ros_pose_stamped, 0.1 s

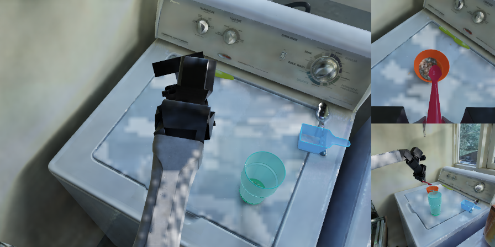R 476 180 178, 58 37 -73, 65 -75 13, 21. Camera 146 -3 756, 47 28 -84, 51 -86 -1
pose: {position: {x: 0.4757, y: 0.1803, z: 0.1778}, orientation: {x: -0.861, y: -0.348, z: -0.363, w: 0.071}}
gripper: {position: 0.0211}

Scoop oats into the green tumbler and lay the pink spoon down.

pose: {position: {x: 0.4742, y: 0.1801, z: 0.1697}, orientation: {x: -0.867, y: -0.350, z: -0.349, w: 0.069}}
gripper: {position: 0.0000}
